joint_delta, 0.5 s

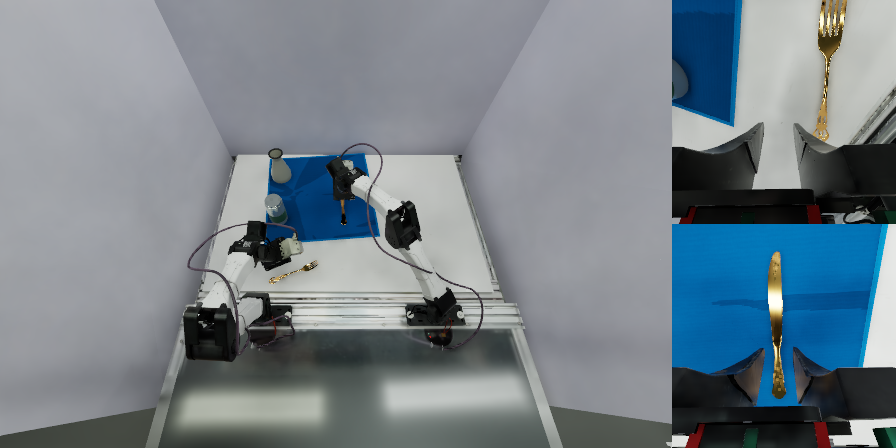R joints 37 147 138 -52 19 30, 487 11 53, 53 2 -85, 3 -100 0, 37. L joints -4 57 32 -44 19 66, 199 269 61, 32 -35 -88, -92 -33 -20, 39. Camera -181 43 972, 50 0 -86, 0 -100 0

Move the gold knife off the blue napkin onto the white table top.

R503532486528494511499 L555747665475497671501
